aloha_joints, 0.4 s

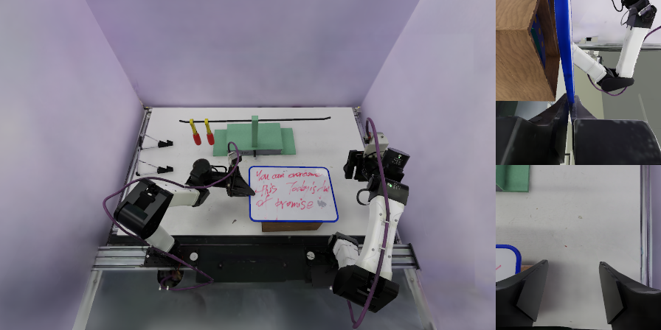R joints -26 51 56 -43 -21 -16, 259 -368 228, 81 2 -58, 2 -100 0, 60. L joints -31 93 31 63 66 -92, 179 -1 198, -13 -99 0, 0 0 100, 6. Camera -165 7 950, 52 1 -86, 0 -100 -1
[-0.539, 1.617, 0.542, 1.103, 1.158, -1.603, 0.06, -0.446, 0.898, 0.976, -0.749, -0.370, -0.275, 0.68]

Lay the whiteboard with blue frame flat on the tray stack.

[-0.544, 1.704, 0.483, 1.314, 1.137, -1.657, 0.00, -0.446, 0.898, 0.976, -0.749, -0.370, -0.275, 0.68]
